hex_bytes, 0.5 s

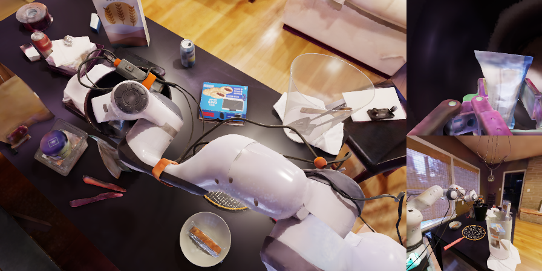R -254 726 477, -31 82 48, 82 48 -31, 37. Camera 959, 0 89 46, 100 0 0

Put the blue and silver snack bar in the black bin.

7758F99CA7D782D727FE6
